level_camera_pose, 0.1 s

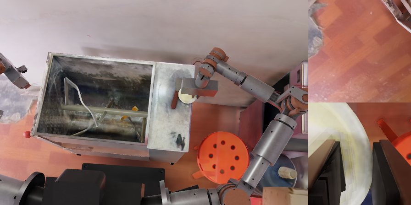R 187 1241 403, 0 100 0, 100 0 -10, 14. L -603 1235 472, 0 100 0, 68 0 -73, 72. Camera 1265, 0 96 28, 100 0 0
R547810351500600500600500490014 L349809368500600500568500427072

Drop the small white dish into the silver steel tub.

R546805350500600500599500490000
